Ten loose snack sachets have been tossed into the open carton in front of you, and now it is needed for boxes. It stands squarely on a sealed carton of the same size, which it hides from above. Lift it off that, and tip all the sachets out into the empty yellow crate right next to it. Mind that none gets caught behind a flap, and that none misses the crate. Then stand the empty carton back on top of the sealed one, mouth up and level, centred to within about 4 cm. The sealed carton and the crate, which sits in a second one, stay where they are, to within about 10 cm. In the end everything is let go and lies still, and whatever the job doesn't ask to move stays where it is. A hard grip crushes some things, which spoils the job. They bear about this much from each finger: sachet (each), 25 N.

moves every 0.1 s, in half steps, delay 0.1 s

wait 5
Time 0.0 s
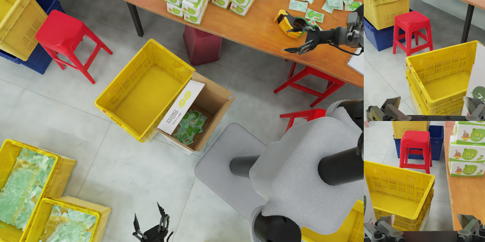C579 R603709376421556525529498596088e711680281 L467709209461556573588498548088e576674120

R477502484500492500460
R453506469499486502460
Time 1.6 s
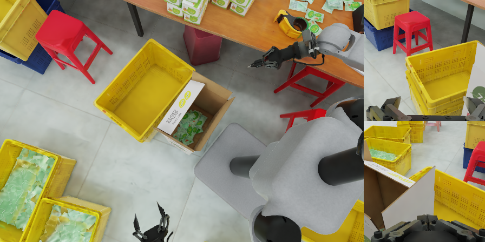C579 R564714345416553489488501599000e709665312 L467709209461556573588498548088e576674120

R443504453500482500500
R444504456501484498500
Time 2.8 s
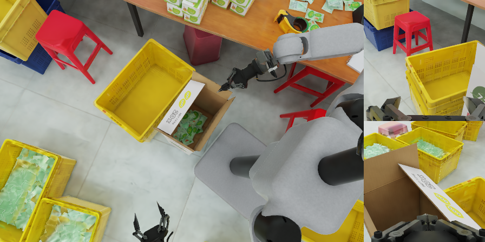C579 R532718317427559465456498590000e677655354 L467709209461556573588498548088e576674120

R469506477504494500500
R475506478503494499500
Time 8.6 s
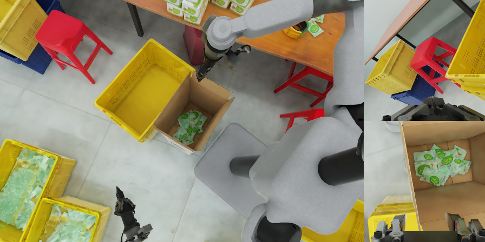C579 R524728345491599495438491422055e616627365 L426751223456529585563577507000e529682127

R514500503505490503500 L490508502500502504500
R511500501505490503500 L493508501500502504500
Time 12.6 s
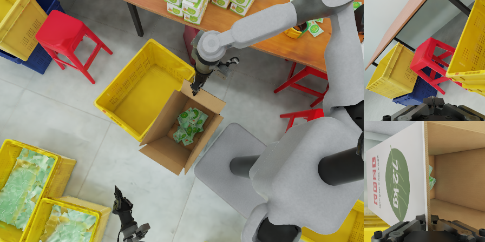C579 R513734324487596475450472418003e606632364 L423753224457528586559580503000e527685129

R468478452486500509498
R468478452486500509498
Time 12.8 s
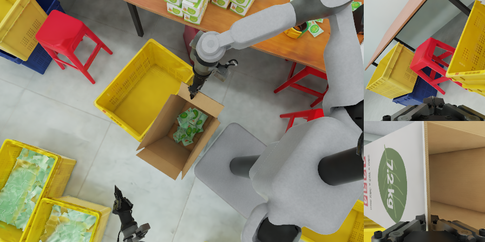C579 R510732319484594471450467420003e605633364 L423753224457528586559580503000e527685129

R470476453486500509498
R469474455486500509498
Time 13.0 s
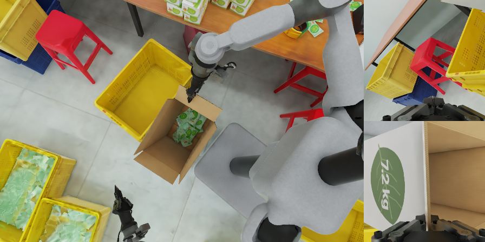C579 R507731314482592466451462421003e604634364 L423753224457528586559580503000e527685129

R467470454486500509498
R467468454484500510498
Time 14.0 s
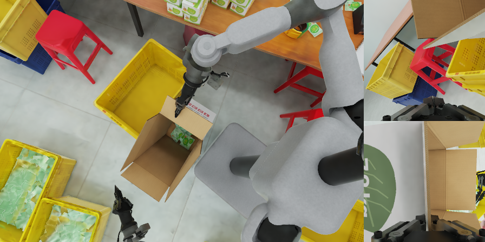C579 R492715293468578446458437435003e601636364 L423753224457528586559580503000e527685129

R489474487494500504498
R494486495
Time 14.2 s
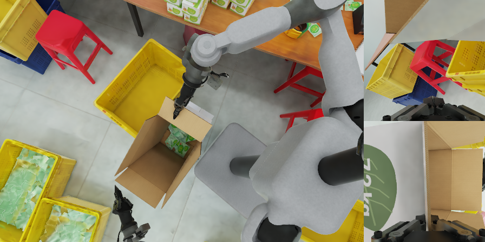C579 R491712291466576444459435436003e601637364 L423753224457528586559580503000e527685129

R497492496
R498492495
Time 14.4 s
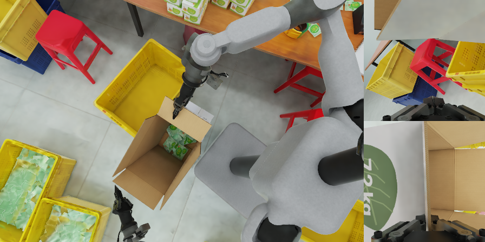C579 R490711291466575444459434437003e601637364 L423753224457528586559580503000e527685129

R498492495
R498492495
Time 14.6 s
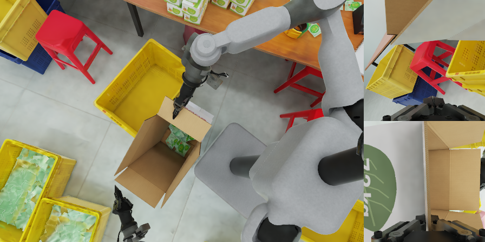C579 R490711291466575444459434437003e601637364 L423753224457528586559580503000e527685129

R499494497
R499496497
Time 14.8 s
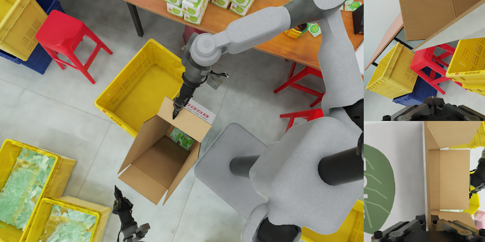C579 R490711291466575443459434437003e601637364 L423753224457528586559580503000e527685129

hold
hold
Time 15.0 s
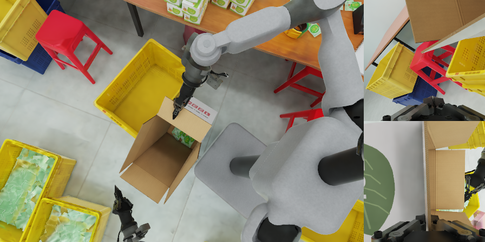C579 R490711291466575443459434437003e601637364 L423753224457528586559580503000e527685129

hold
hold
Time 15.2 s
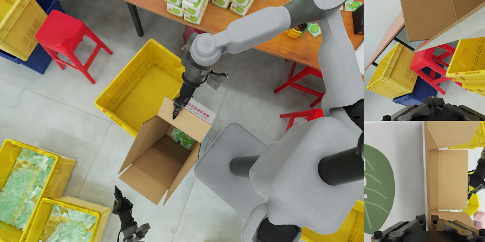C579 R490710291466575443459434437003e601637364 L423753224457528586559580503000e527685129

hold
R492490503499506502498 L506504514504500506500
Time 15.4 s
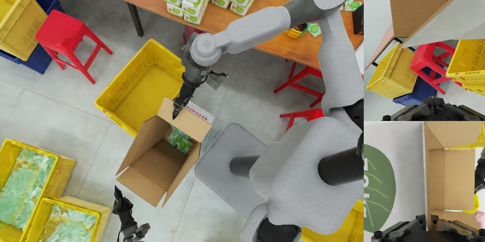C579 R490710291466575443459434437003e601637364 L423753224457528586559580503000e527686129

R484482505499510502498 L511508531505502512500
R479474514499514502498 L521516551510502516500
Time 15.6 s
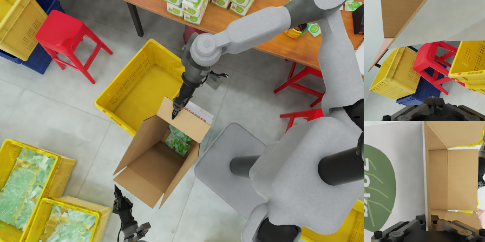C579 R490710291465575443458434438003e601637364 L423753224456526586557582504000e528686129

R476472524501518503498 L522514566513502523500
R477476536502520501498 L524518571515502523500
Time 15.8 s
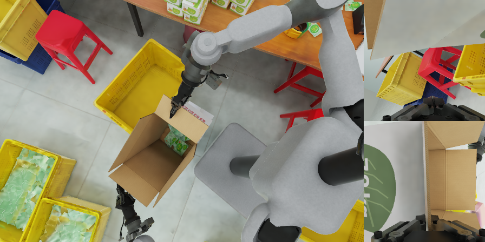C579 R487707292461574445455433441003e601636364 L425755230456520587550586506000e530694132

R481480537502520501498 L522518572515502523500
R486486527500514500498 L512512551511500517500
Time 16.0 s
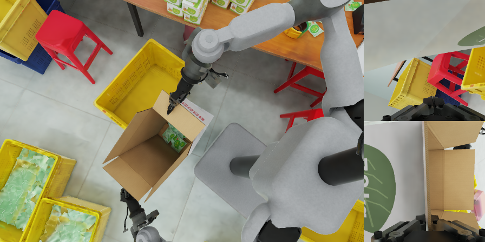C579 R484705295457574448451433444003e603635364 L428757237455511589542590510000e533703136

R487488534500512500498 L511514548513500518500
R483488541500514500498 L512516556514502525500e490552549
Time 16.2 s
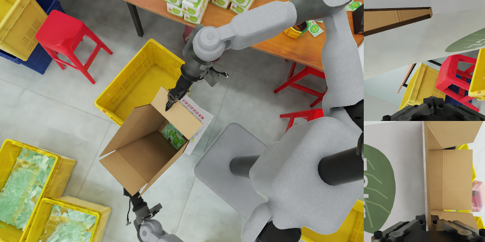C579 R483704297455574450449433446003e603634364 L429759242455507589538591513000e534708139

R476486555501520503498 L520526566516504526500e481552558
R477486553498520504498e515508506 L518528566514504525500
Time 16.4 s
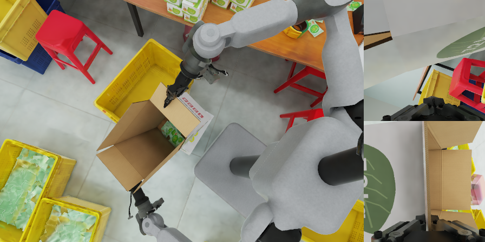C579 R482702300453574452447433449003e604634365 L430759247455497589529594518000e534714144

R475488548498518504498e511510505 L519528564515506523500
R471488543498520504498 L521528560516508522500
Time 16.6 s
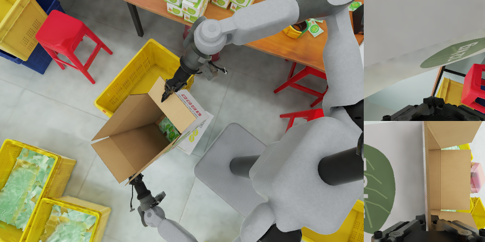C579 R479701307448573455444431454003e606635365 L433762255459486590518596523000e531721153

R465486538495522504498 L521528556513508518500e458528568
R463484533493522505498 L524530555511508514500e455516562
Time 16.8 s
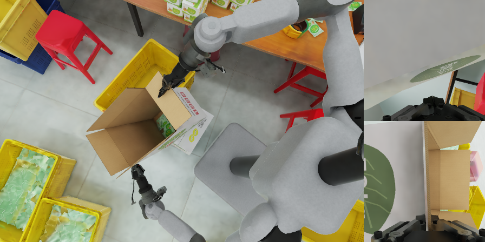C579 R475700311444572459441430459003e606635365 L435764261463477590511595529000e529726160

R459482526487524504498 L533534553505512512500
R456482520480528503498 L536536552504514506500
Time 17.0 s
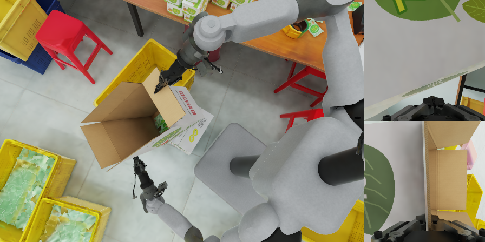C579 R471698314439569461439428466003e606636365 L438767267467472590507595532000e525728166

R453488521479530501498 L534532547503512504500
R455496526480532499498 L533526544504510502500
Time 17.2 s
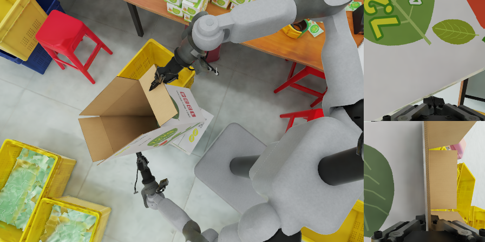C579 R466696315435566463437425479003e605637365 L442770272472470591506594533000e523729172

R458502530484536496498 L530520538504508502500e479504536
R463508533487536495498 L526518533504506502500e479500532
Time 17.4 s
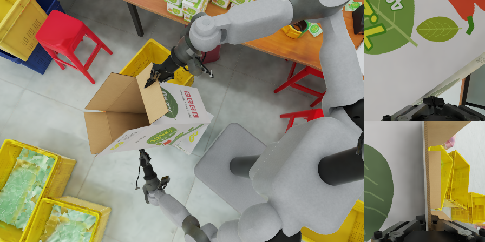C579 R462696318431564467434425492003e603638365 L445772276475469592507594534000e521731176

R466512534489534495498 L523514530502506501500
R469516538489536495498 L519514528500506500500
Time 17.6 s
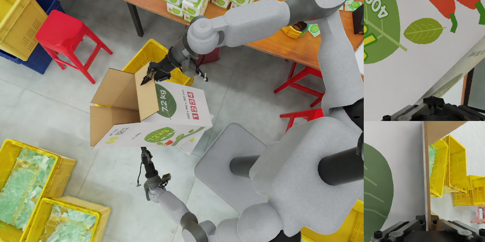C579 R459697320429564471433426501003e601639365 L446773278477467592506593535000e520730179

R473518540490536493498 L514508521
R477522540489536490498 L510504516
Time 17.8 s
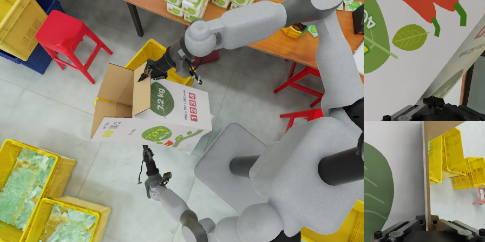C579 R455699325427565480432429516003e598640364 L448775281479468592507594535000e519731181

R482524545489534490498 L507502513
R483526545488534489498 L503500511
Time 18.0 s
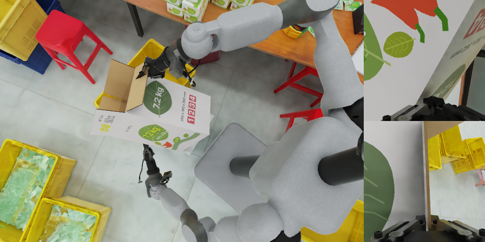C579 R453700328427567485432431525003e596640363 L449776282479468592507594534000e519731182

R488530550486534488498 L500496509
R490532551486534488498 L496494507e487494504
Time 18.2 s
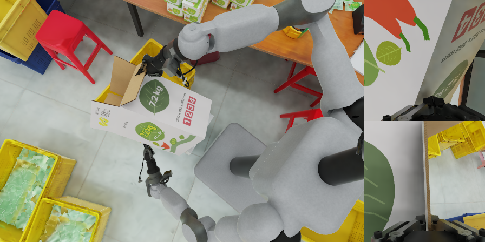C579 R451703333429570492433437539003e593641363 L449776283479468592508594534000e519732183

R493538553484534487498 L493492505501500503500e484492505
R493540553484532487498e475496487 L489490503500498504500
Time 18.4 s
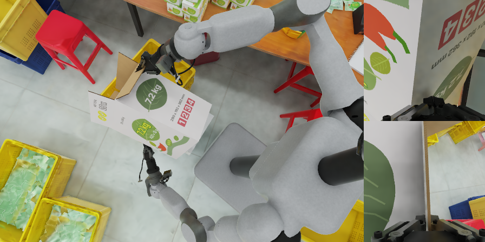C579 R450706338431573497436442551003e591643362 L448776283479468592507594534000e518731183

R497544555481530488498e477492488 L483486502
R500546556482530486498 L481482502503498504500
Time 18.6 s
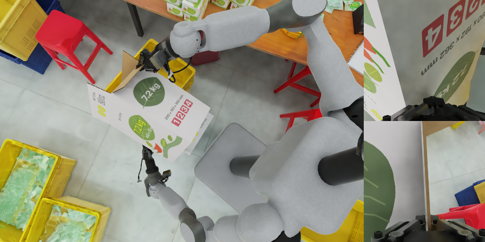C579 R450710342434575499440449562003e589643361 L447776283478468592506594534000e517731183

R505550561480530487498 L476474503504496505500
R506554557479530489498 L470474502505494503500
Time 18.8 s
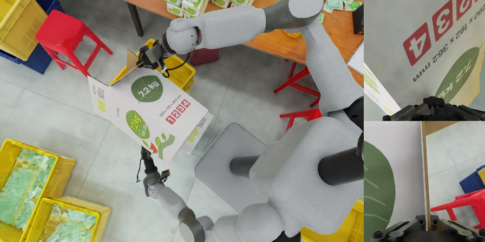C579 R449713346437577500444454569003e587643360 L446775283478468592505594534000e517730184

R509558556477528488498e484506492 L468472506504494502500
R507558551476526490498e480500490 L465470507503494504500
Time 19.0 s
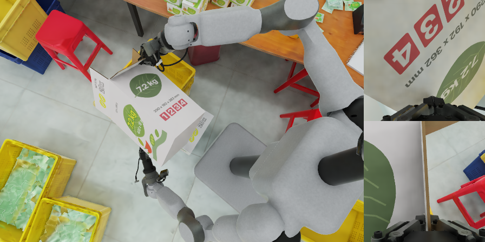C579 R450719353440580500452464580003e585646360 L442773283476467591504594535000e516730184

R510558550476526490498 L466464509504496506500e477488510
R511560548475526492498 L462462512506496505500e475488514
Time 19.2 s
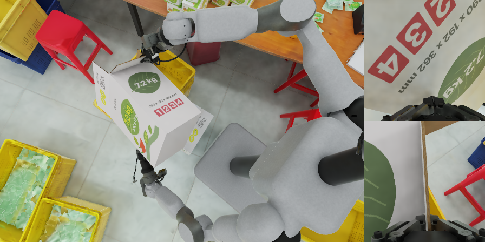C579 R450724357442582498459473587003e584646359 L439771284474467591502594535000e515730185

R516566542472524493498 L460464516504494505500
R517566538472522493498e488520494 L457464518503494504500
